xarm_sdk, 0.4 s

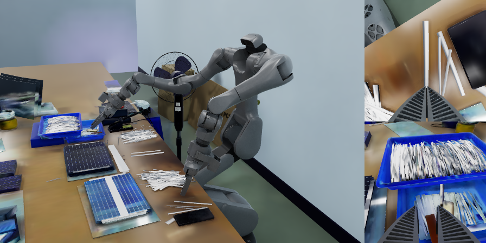R 520 -424 79, 70 -15 -70, -20 -98 1, 35. L 257 418 46, 28 -14 -95, 48 88 1, 0. Base. Camera 693 1598 820, -32 -88 -34, -94 34 0
right.set_servo_cartesian([519.6, -424.2, 78.7, 179.2, -45.5, -10.9])
right.set_gripper_position(247)
left.set_servo_cartesian([256.9, 417.9, 46.2, 179.6, 18.3, 151.4])
left.set_gripper_position(0)
base.move(0.0, 0.0, 0.0)

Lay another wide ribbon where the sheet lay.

right.set_servo_cartesian([519.9, -424.5, 79.5, 179.3, -45.5, -11.0])
right.set_gripper_position(255)
left.set_servo_cartesian([257.6, 416.3, 45.5, 179.6, 18.2, 151.1])
left.set_gripper_position(170)
